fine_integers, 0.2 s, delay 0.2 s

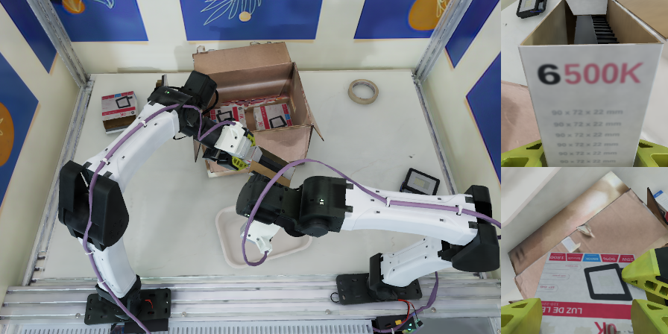R 174 -34 238, 66 21 -72, 28 82 50, 50. L 276 -3 222, -21 -76 -62, -83 47 -29, 37. Camera -175 18 942, 51 -3 -86, -7 -100 -1
17396,-3427,23844,5940,23735,5211,5016,27636,-344,22246,10646,-21481,8663,3711

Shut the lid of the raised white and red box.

18737,-5368,27348,5588,23904,5788,5028,27779,-425,22298,10686,-21460,8728,2578
